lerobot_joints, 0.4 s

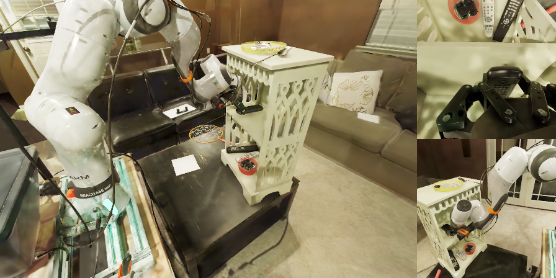R joints 24 36 -11 -106 -51 166 75, 718 185 429, 55 -13 -83, 20 98 -3, 60. Camera 117 -530 894, 39 72 -58, 87 -50 -4
{"j1.pos": 24.3, "j2.pos": 35.9, "j3.pos": -11.5, "j4.pos": -105.7, "j5.pos": -51.4, "j6.pos": 166.4, "j7.pos": 75.5, "grip.pos": 68}

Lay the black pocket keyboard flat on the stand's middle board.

{"j1.pos": 22.5, "j2.pos": 39.5, "j3.pos": -9.9, "j4.pos": -102.3, "j5.pos": -49.7, "j6.pos": 167.6, "j7.pos": 73.8, "grip.pos": 23}
